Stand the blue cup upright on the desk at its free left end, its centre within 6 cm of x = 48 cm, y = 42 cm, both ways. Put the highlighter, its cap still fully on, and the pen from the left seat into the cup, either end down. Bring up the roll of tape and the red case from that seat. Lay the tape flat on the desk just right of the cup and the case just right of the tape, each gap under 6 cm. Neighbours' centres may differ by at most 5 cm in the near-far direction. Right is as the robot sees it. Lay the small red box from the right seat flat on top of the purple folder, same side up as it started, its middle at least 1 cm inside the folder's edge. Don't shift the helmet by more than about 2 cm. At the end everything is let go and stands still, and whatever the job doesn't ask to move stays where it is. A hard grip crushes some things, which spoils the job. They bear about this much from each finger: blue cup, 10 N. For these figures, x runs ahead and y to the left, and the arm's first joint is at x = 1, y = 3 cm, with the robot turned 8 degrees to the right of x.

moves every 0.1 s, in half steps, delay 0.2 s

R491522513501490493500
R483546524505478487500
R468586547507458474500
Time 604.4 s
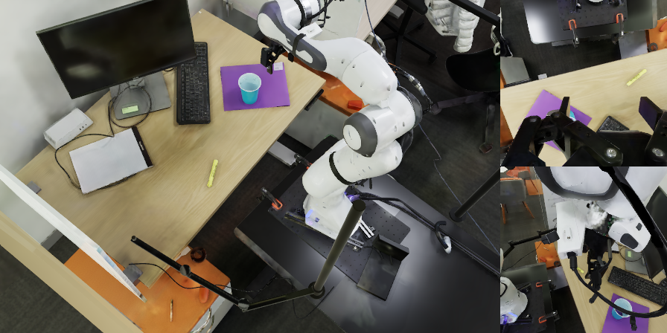C562 R521811508503598482424491436088e581752419

R454620565509442464500
R444644577510432457500
R438654582509426455500
R437658585510422453500
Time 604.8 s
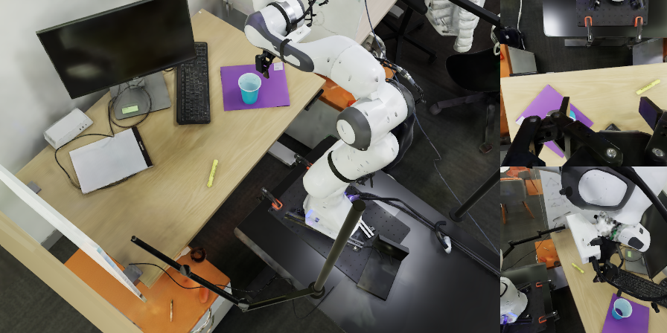C562 R516823513517598487436501423088e575751425

R437656585508420454500
R436656583508418454500
R435656581508418454500
R433660578508416454500
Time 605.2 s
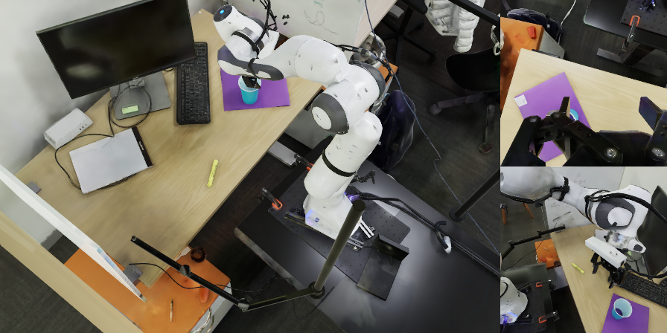C562 R507847525541591504472517406088e558751438

R433664576506414453500
R433670573503414452500
R435674572503414452500
R445672570501418453500
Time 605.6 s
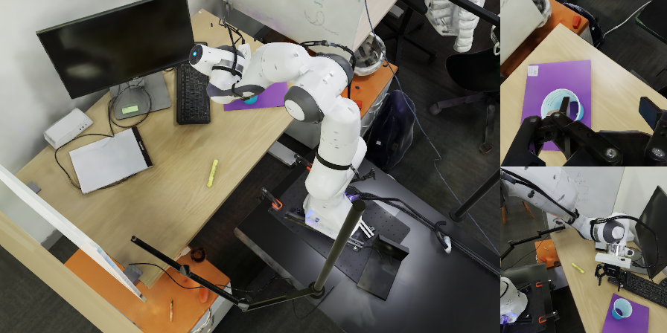C562 R499868534554580526512523403088e542756448

R452670570499424453500
R466652566498436459500
R474634564497446463500
R481600556497458472500
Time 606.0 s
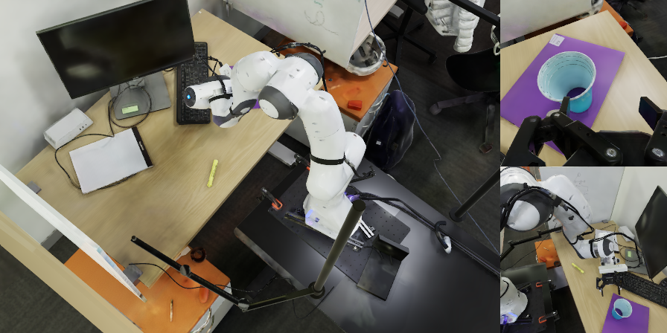C562 R492898543555564553559515420088e523769459

R485574550498466479500
R485540537498478487500
R484516526499486494500
R485500519499492498500
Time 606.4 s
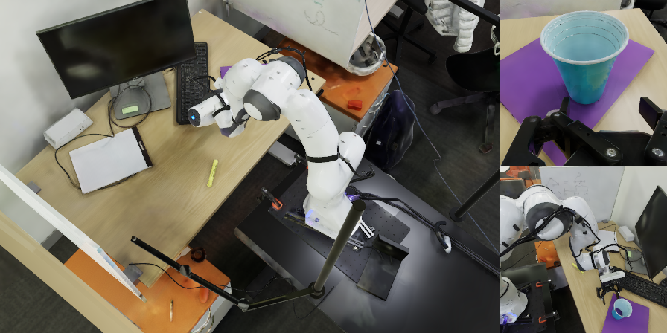C562 R491915548553557563575504434088e514780465

R485494514500494500500
R488494512
R490496512
R494496510
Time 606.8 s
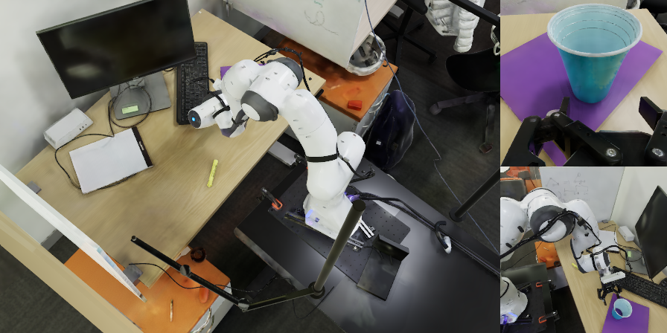C562 R490916550552557564577503436088e512782466

R496498506
hold
hold
hold
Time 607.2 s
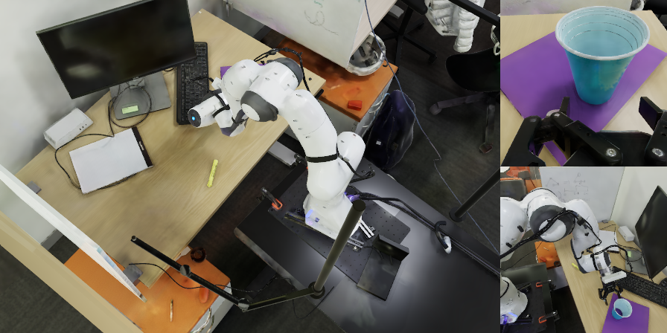C562 R489916551551557565578503437088e512782466

hold
R510506515504496494500
R520510530505492488500
R528516544507492488500
R534520550507492488500
R531520549505496493500
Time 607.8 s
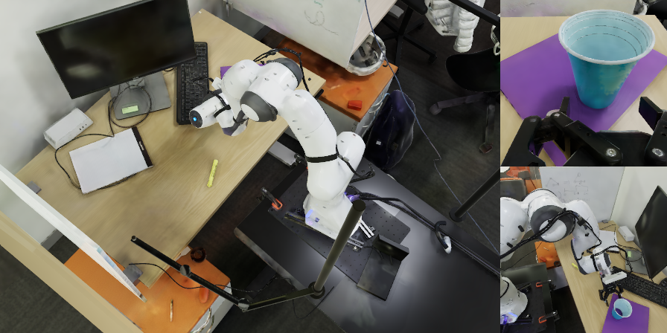C562 R490916554550554567580501440088e512783467

R528520547
R520516537
R514514529
R509510518
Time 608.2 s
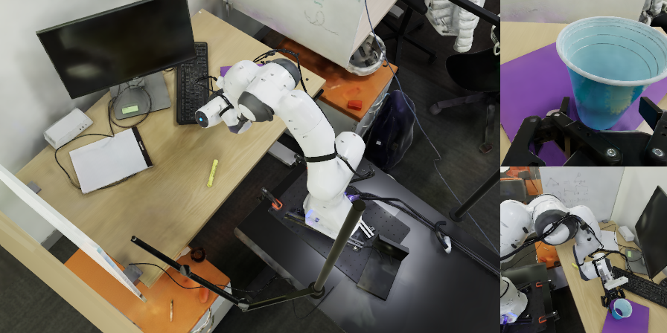C562 R495918560551550570582498442088e510786469

R504508509
R500508504
R501506502
R501506502502502504494
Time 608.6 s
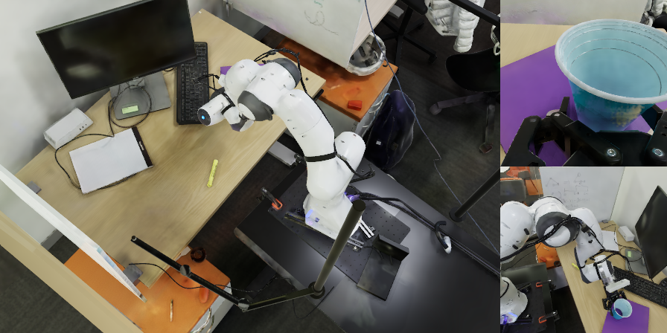C562 R497919563551550570582498442088e510787470

R501506502502502504494
R501506502
R501506502
R500504500
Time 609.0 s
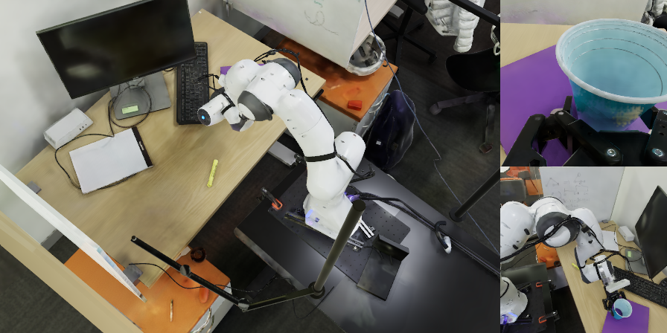C562 R497919563551550570582498442082e510787470

hold
R498500496
hold
hold
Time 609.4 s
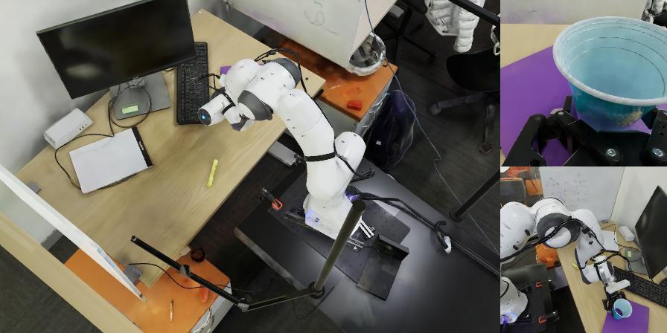C562 R497920564550550570581500442082e510788471

hold
R502474499
R502448499
R502420499
R505398497
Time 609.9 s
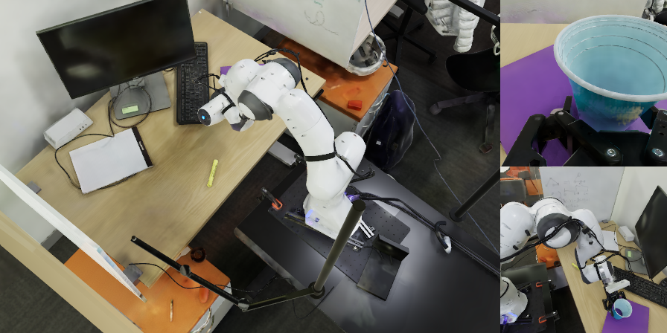C562 R497920564550550570581500442082e511788471

R512392492
R517394485495500494500
R521424479495502494500
R522452476495502494500
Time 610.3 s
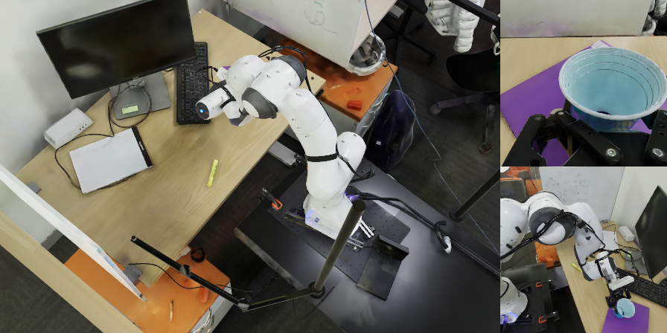C562 R494910566549550572581504442082e514783469

R523474475495504494500
R522486476494504492500
R519488480494504492500
R517488480495504494500
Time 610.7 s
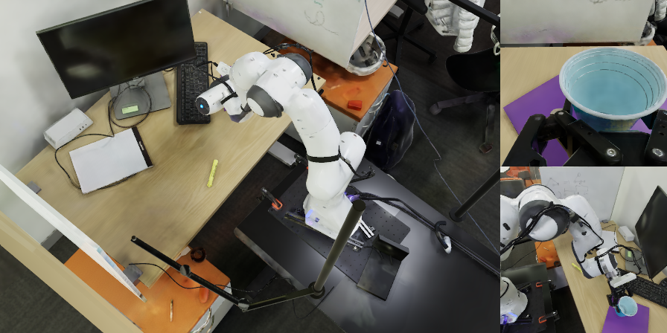C562 R495902566548550572582504443082e517777467

R513488482496502496500
R507488488
R505490491
R500494496
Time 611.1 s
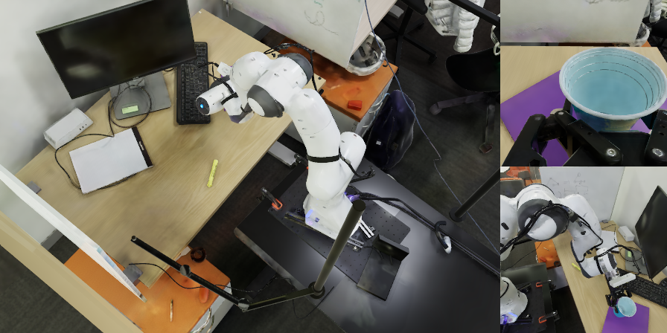C562 R497902564550550571581501442082e518776466

hold
hold
R499504503
R499504503
